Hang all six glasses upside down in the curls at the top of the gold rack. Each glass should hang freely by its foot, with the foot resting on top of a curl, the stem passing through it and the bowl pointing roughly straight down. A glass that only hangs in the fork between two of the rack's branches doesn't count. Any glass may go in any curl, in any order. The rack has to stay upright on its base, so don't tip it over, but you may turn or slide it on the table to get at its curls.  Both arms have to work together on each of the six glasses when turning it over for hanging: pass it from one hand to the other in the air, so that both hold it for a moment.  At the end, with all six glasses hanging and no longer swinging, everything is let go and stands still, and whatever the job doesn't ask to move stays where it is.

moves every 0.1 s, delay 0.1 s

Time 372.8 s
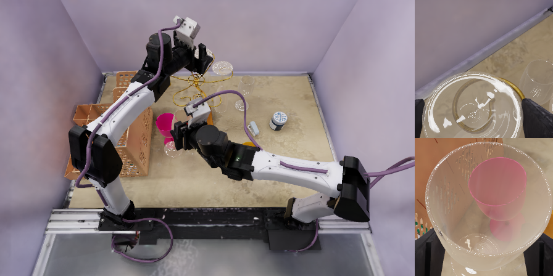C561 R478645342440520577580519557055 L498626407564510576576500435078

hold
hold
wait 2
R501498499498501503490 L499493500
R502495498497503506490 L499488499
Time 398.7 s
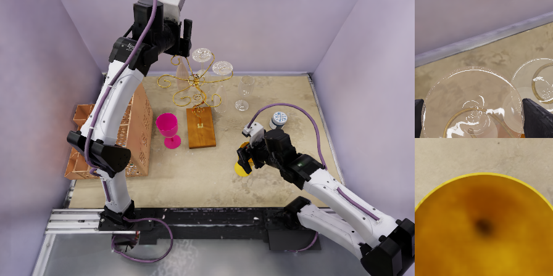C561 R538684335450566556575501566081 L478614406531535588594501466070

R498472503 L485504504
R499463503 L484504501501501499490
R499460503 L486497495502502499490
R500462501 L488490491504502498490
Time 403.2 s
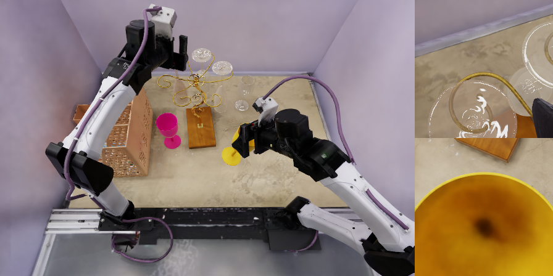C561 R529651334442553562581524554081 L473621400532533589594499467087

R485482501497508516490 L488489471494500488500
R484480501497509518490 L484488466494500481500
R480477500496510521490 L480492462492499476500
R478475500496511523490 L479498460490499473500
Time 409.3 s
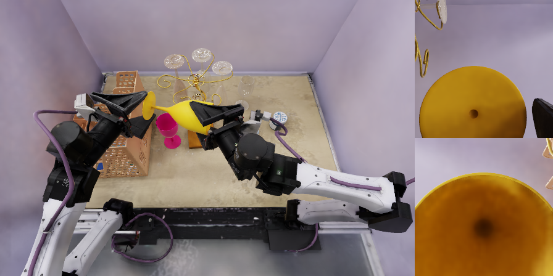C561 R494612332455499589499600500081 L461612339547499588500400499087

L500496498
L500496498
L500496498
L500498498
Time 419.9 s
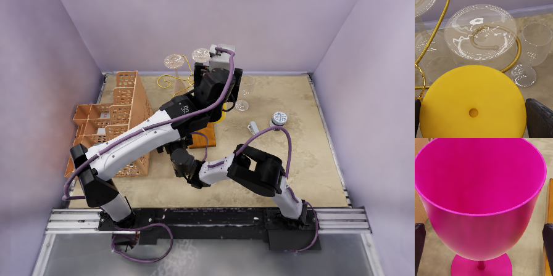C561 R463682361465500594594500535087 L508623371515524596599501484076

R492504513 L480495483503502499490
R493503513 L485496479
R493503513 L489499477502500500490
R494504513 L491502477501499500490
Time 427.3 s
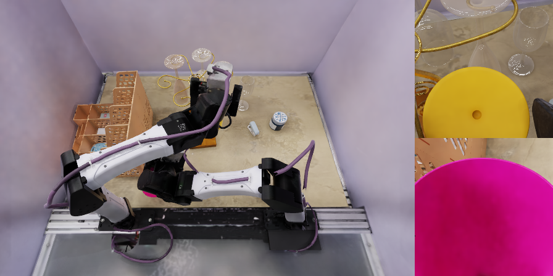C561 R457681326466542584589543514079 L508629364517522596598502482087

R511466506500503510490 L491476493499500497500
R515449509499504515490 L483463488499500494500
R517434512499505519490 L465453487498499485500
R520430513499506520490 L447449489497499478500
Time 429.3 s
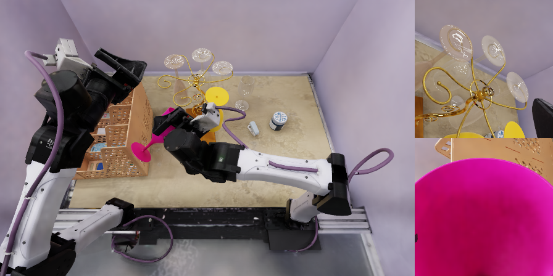C561 R472633339466524591558582500079 L450600356516508598568427495087

R502450519501502520490 L481500491496504477500
R499445524502502523490 L473501491496502474500
R496440527502502526490 L470498490497501472500
R491444528503502526490 L477496488499503471500
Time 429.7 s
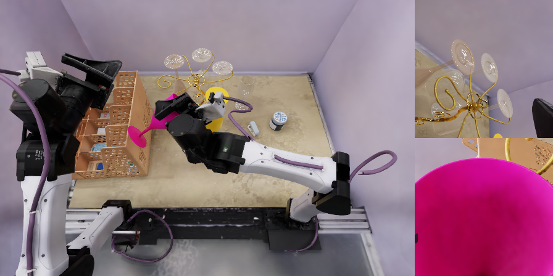C561 R474623346468519593547588498079 L437600353510506599551414500087

R487452528502501525490 L479495489500504470500
R484457528502501524490 L481494490501504470500
R484460527502500523490 L482494492501505471500
R488464520503499519490 L492495495500506477500
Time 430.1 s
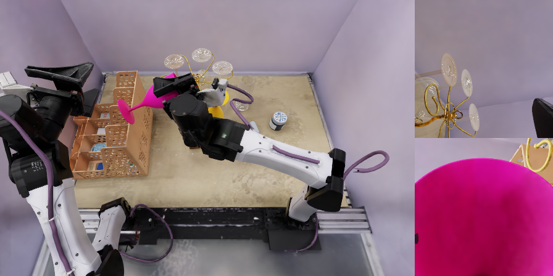C561 R471612354470512595529596497079 L425599348505502600526403501087

R490466517503499518490 L501494499501507481500
R491468514503498516490 L508494502501507485500
R491467514503498516490 L506496504501504488500
R492470513503498514490 L504498505500503489500
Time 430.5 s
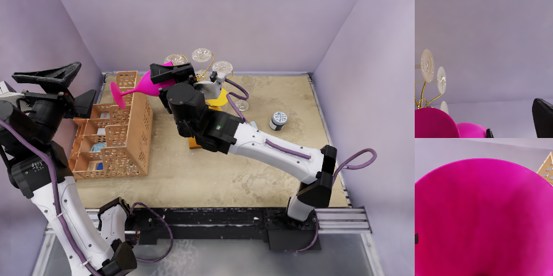C561 R469607359472507596517598498079 L423598347507500600507400500087

R494475510503498512490 L502498505500502492500
R494477509503498511490 L504498506500501495500
R495478508503497511490 L506499507500501497500
R495477509503498511490 L507500508
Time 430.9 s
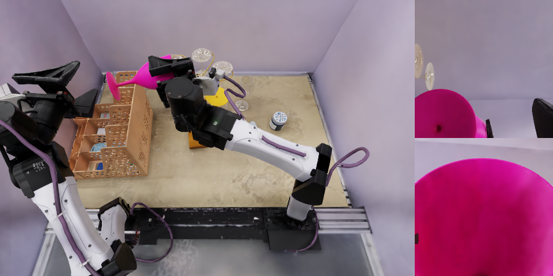C561 R468603362473505596511599498079 L424597347508499600500400499087

R495477509503498511490 L505500508
R495476509503498511490 L503500509
R496479507503497509490 L501500508
R497482505502497508490 L498500507
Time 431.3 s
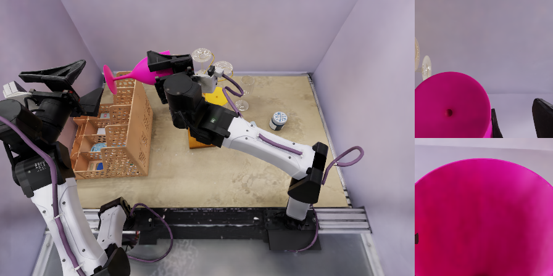C561 R467601364474503596506600499079 L427597348510499599500400499087

R498483504502497507490 L496500506
R497483503502497506490 L496500506
R497485503502497505490 L497500506
R497486503502497505490 L498501505
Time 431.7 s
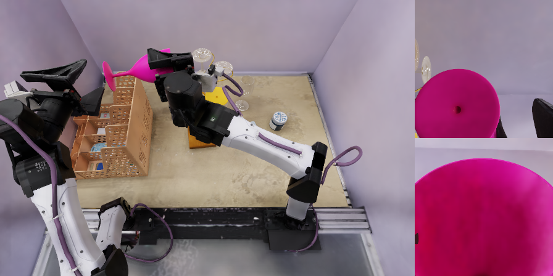C561 R467600364474502597504600499079 L428597348510499600500400499087

R498490502502497504490 L498500505
R498493501501497503490 L498501505
R498495500501498502490 L499501504
R499497499
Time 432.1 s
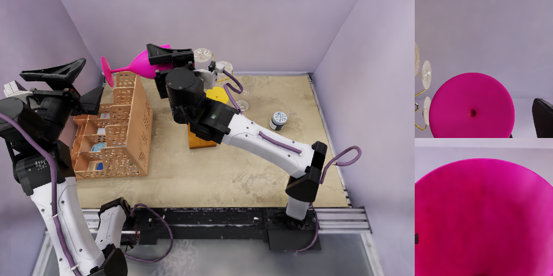C561 R467598365472500596501600500079 L426597350508500600499400500087

R500498499 L501499499
L501498498
L501498498
L501498498
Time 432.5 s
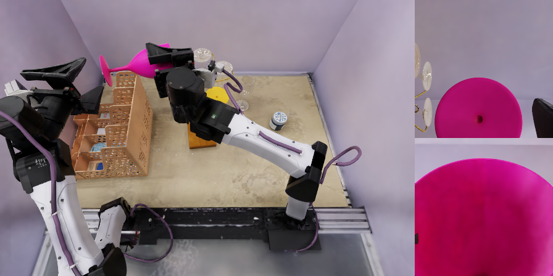C561 R467597365471499596500600501079 L426598350508500600499400500087

L502498498
L501498498
L501499498
L501499499
L502499499
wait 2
L505498502501501501500
L510497505
L509497505
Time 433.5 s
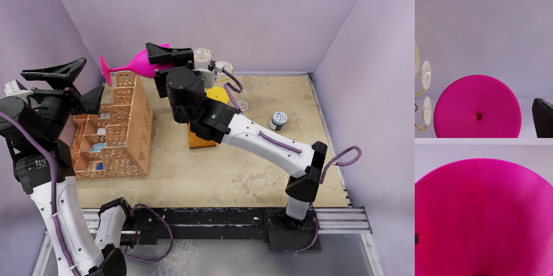C561 R467597365471499596500600501079 L428597350509499600499400500087

L507497506
L503497506502497501500
L503496506502496501500
L503497506502497501500
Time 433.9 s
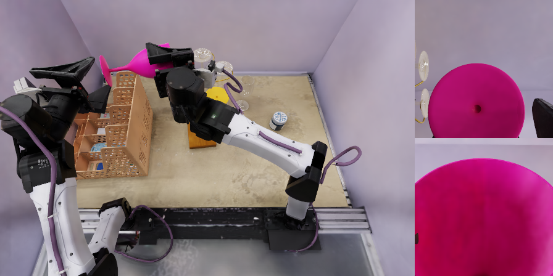C561 R467597365471499596500600501079 L432597351512499599499400499087

L502498506501496501500
L501499505501496501500
L503499505500497501500
L500500505500497501500
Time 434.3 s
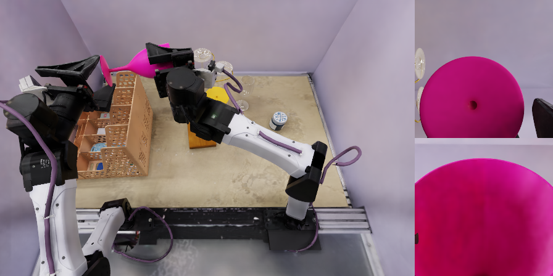C561 R467597365471499596500600501079 L435596351513498599499400498087

L497500504500497501500
L495500504500497501500
L496500503500497501500
L497500503
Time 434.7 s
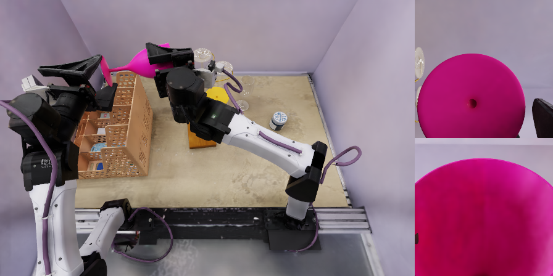C561 R467597365471499596500600501079 L436596352512498599499400498087

L497500503
L497500503
L498500502
hold
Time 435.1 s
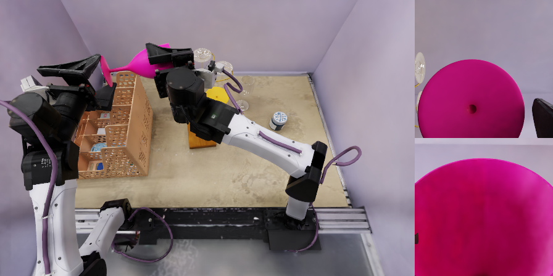C561 R467597365471499596500600501079 L435597352510498599499400499087

hold
L500498499
L501498499
L501497499
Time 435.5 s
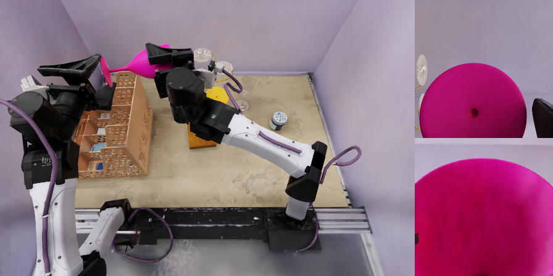C561 R467597365471499596500600501079 L435597353509499600500400499087

L501498499
L501497499
L500498499
L500498499
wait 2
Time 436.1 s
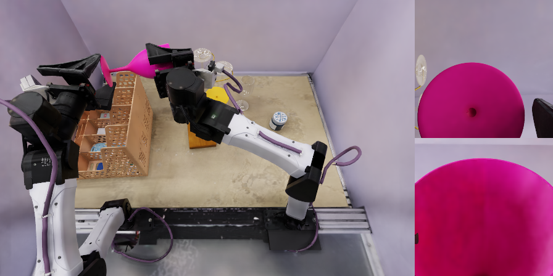C561 R467597365471499596500600501079 L435597353509498600500400498087

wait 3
L501500499500501500473
L501500499500501500473
L501500499500500500480
L501499500500500500485
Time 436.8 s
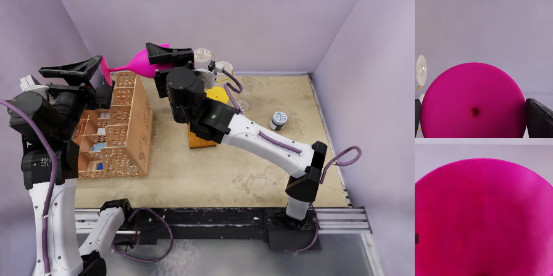C561 R467597365471499596499600501079 L435597353509498600500400498075

L501499499500500500485
L500499500500500500485
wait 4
R500500500500500499514
R500501500500500499509
R500501500500500499508
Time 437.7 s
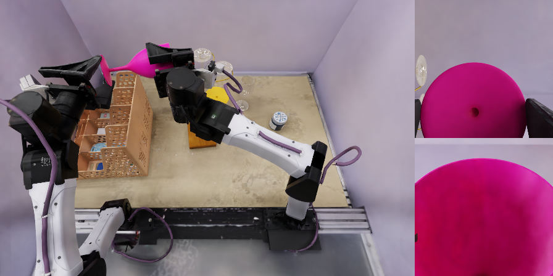C561 R467597365471499596499600501083 L435596353509498600501400498075

hold
L500503501
L500503501
L500503501
R505500493 L496503500
R510501487 L493503499
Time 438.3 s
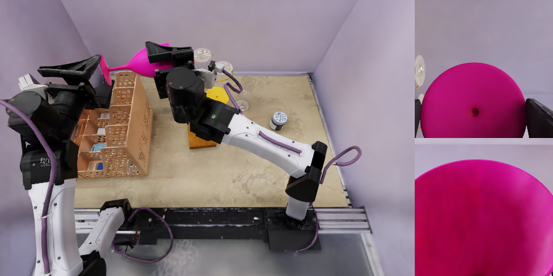C561 R467597365471499596499600501087 L435596352509498600501400498075

R518500475 L489503497
R524497467 L484500497
R523495466501501503500 L483499497
R529496470501501501500 L485500495500500501490
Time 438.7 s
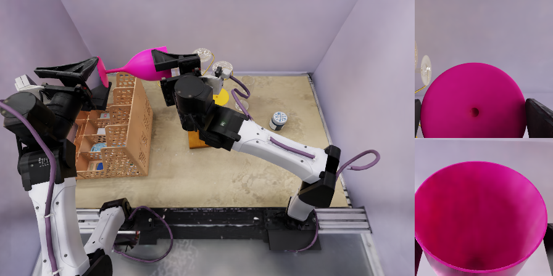C561 R472599358470501595502600500087 L431597352509499600502400499075

R534499476501501498500 L489502493500501504490
R538502479500501496500 L489503492499502507490
R541505488500499491500 L494505492497501512490
R541510496499498487500 L500508492495501516490
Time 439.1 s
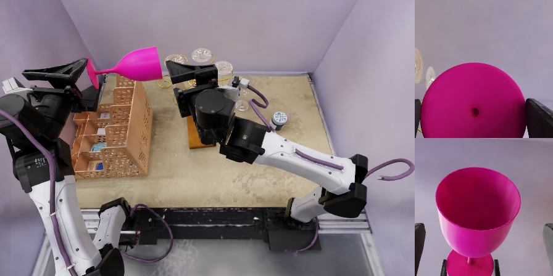C561 R482599351469501595505600500087 L426597350506499600505400499075

R536518504499497484500 L504509493494501517490
R533525512498495481500 L505514494493500519490
R530530515497494478500 L504518496492498520490
R523528513497493479500 L503518497492498519490
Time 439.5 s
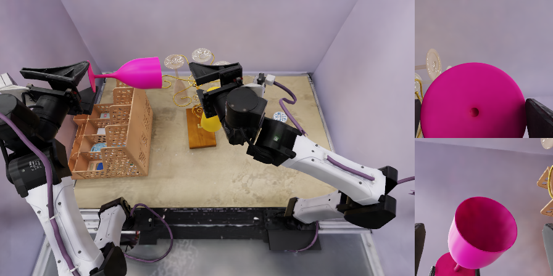C561 R497600351469505595517598500087 L427597348507503600521402501075

R523527513496492479500 L500518497491496520490
R523527514496491479500 L497517497492495521490
R522526514496492481500 L497516498492495519490
R523527515496492480500 L498518499491495519490
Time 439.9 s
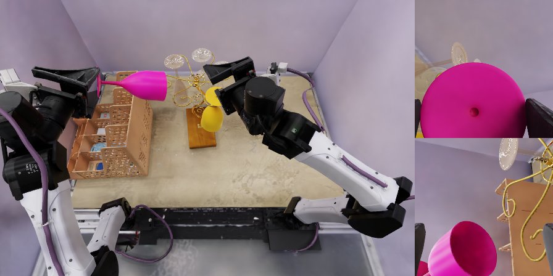C561 R507606357467514593536593499087 L430599347507509599538408506075

R522528515496490480500 L497518500491495520490
R521525515497491481500 L496517500492495519490
R523526518497491481500 L495517500492495521490
R522525517497490480500 L496517501492494521490
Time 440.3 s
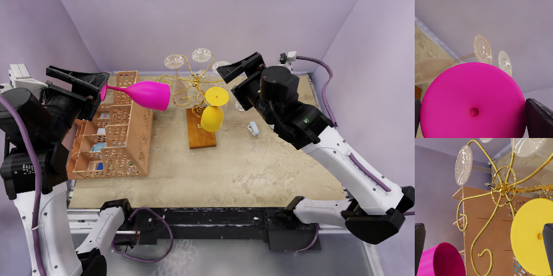C561 R517613363467523592552585497087 L432602346505515599553416510075

R520523516497491482500 L496515501493495520490
R522524520497491482500 L498516503493495521490
R520524522497490481500 L496517504492495522490
R517523523497490482500 L496515505493495521490
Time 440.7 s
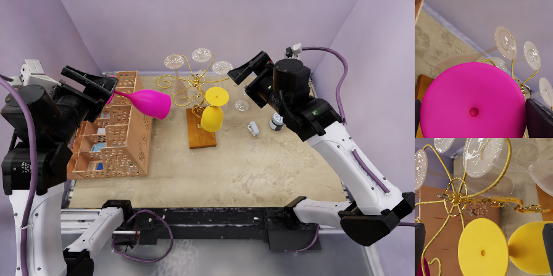C561 R527620368467532589567575498087 L435605346503521598567427513075

R517523527498491482500 L499515507493496521490
R516521528498490482500 L499516508493495522490
R515516528500491484500 L499515507494495521490
R515518531500491483500 L502514508495496521490
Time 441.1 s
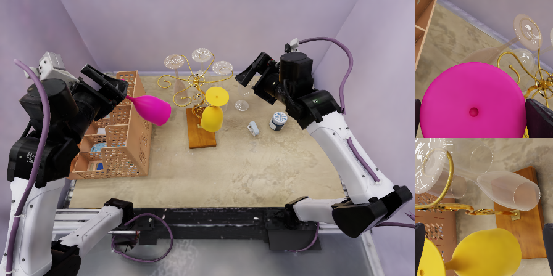C561 R535629375468543585579561499087 L439609349501527596580442515075

R513521533500491483500 L501514509495495522490
R511520533500491484500 L501513508495496521490
R509523537500492484500 L504512509495496522490
R508524538500492483500 L504512510496496522490
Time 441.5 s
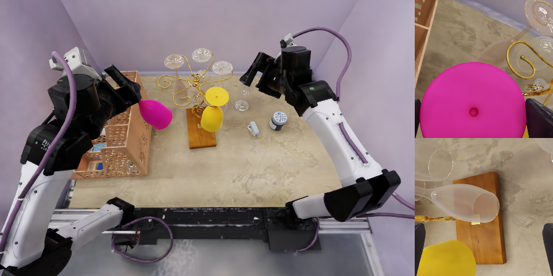C561 R540637383471550581588547503087 L444613352498531595589458516075

R506524539500492483500 L505511510496496522490
R505526540501493483500 L508512511496497522490
R505527541501493483500 L508509512497496521490
R505527542501493483500 L509508513498497521490
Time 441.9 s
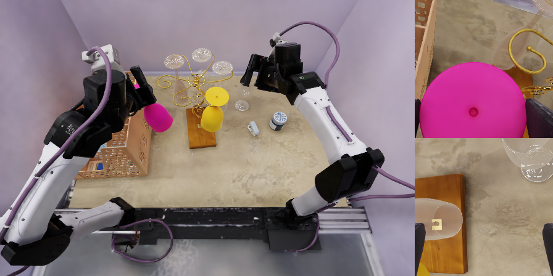C561 R542646392474558577595531509087 L450618356493535593596477516075

R504524543502494484500 L511506514498496518490
R505522541503496485500 L510503514499496515490
R505519536503497487500 L509498512501496511490
R504514533504498489500 L506497509501496509490
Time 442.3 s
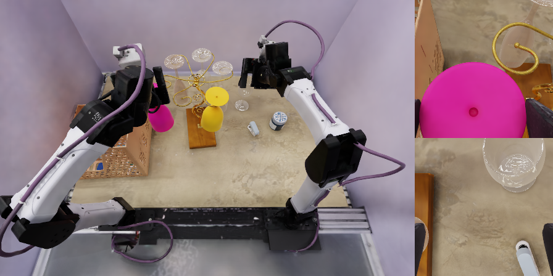C561 R543657401477564573597517516087 L458621361489537592599493514075

R503508530505499491500 L503497507502496507490
R502505527505500493500 L501495507502496505490
R501503525505500494500 L500496506502496504490
R501502524505501495500 L499496506501496503490
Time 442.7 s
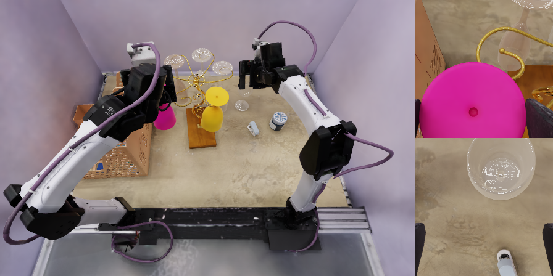C561 R544662405481567572598508519087 L461622363487537592599498514075

R501502523505501496500 L500496505502496502490
R500503522505501497500 L500496505501496502490
R500502523505501497500 L500497504501496502490
R499501523505501497500 L500497504501496502490
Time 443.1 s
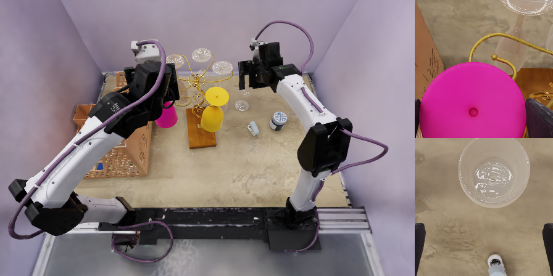C561 R544664407483568572598504520087 L463621365487536592599498515075

R499498521505502498500 L497499502501496502490
R499497518505502499500 L495499500501496502490
R500496516505502500500 L494498500501496502490
R500496516505502500500 L494498500501497501490
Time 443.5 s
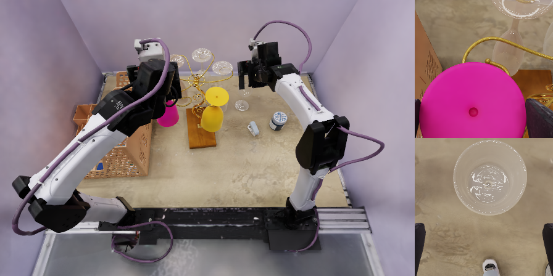C561 R545665409484568572598501521087 L464621366487536592599499515075

R499496515505502501500 L494498500501497501490
R498496515505502501500 L494498500501497501490
R499497514504502501500 L495498499501497501490
R499497510503502501500 L495498499
